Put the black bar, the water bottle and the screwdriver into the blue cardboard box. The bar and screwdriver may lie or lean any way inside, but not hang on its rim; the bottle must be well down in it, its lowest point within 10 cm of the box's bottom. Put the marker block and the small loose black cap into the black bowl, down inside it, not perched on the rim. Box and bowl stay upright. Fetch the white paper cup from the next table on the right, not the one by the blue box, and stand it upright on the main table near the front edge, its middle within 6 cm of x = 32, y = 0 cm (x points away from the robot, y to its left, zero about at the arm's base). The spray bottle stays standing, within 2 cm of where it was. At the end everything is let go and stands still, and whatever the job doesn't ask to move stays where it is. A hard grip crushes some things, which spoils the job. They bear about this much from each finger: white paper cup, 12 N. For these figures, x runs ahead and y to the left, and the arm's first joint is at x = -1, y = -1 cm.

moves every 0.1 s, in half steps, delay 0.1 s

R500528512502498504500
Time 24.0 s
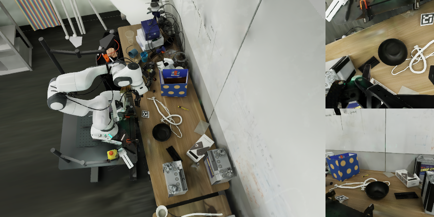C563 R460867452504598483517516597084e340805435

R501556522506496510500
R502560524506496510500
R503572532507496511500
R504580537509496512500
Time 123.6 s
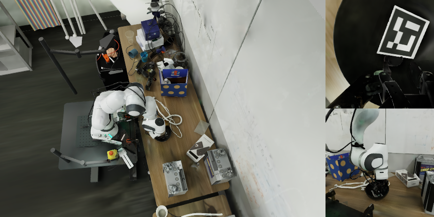C563 R494988429501600500598499481034e456821434

R497500501
hold
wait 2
R502468501
R502434501
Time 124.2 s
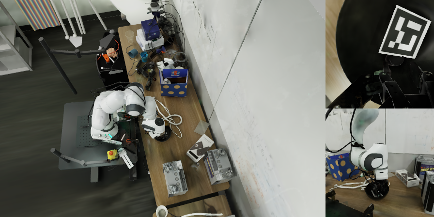C563 R494988429501600500598499481034e454818434

R497390494502508501500
R492356486503514502500
R488346470506528501500
R483348458507540500500
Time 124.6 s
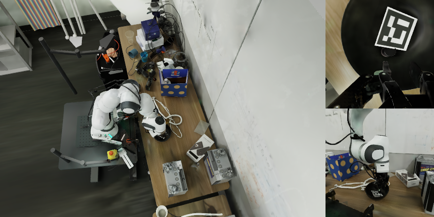C563 R495975427501600501597499478034e447810433

R478374443511550497500
R474398434514554496500
R472430421516552496500
R475452412517546494500
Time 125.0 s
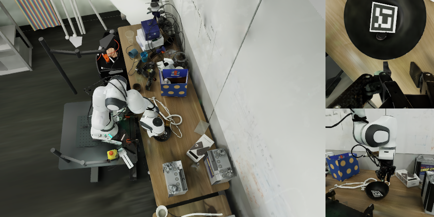C563 R494957419504600506590499456034e430798431

R479468421516536493500
R485480422517532491500
R487486423518530489500
R491488423518528489500
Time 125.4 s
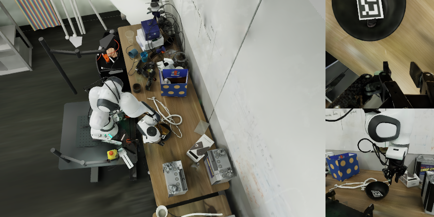C563 R490951405511599513579499438034e423795427

R495490416517526487500
R501492410518526485500
R504494405517528482500
R509496429512520486500
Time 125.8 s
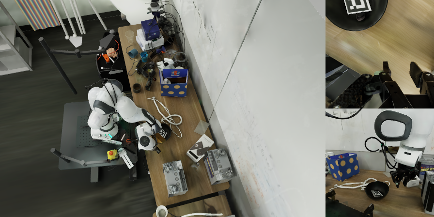C563 R486950393520596518569500428034e421794422

R508502426511520488500
R507506421514520487500
R505512408515524486500
R504514417511518488500
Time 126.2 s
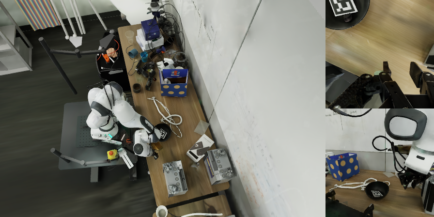C563 R485948384529593521561499421034e419795419

R502518409511520488540
R503520407512520486540
R502522397513524482540
R503522411510518487538
